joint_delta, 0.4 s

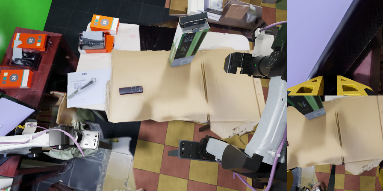R joints -13 78 97 -84 -6 -11, 274 -327 500, 44 1 -90, -2 -100 -2, 93. L joints 104 167 47 77 51 92, 40 640 17, 64 64 -43, 14 -64 -75, 10. Camera -43 -13 1088, 29 2 -96, 10 -100 1

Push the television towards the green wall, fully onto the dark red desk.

L394481537533331463499
